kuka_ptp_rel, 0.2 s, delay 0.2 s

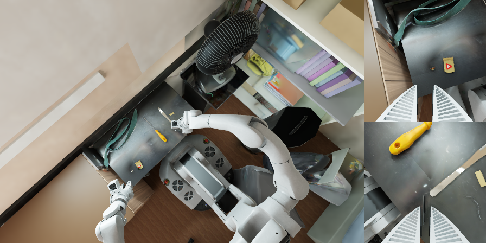R joints 36 -11 -150 -76 114 -44 23, 574 -124 23, 9 10 -99, 78 -63 1, 15. L joints -57 57 147 -92 -118 61 4, 557 349 146, 30 -9 -95, -30 -95 -1, 27. Camera 415 35 1300, 15 -15 -98, -70 -71 0

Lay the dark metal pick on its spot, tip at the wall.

R: PTP_REL {A1 -0.18, A2 0.02, A3 0.00, A4 0.07, A5 0.00, A6 0.09, A7 -0.09}
R: GRIP(16.4)
L: GRIP(29.1)
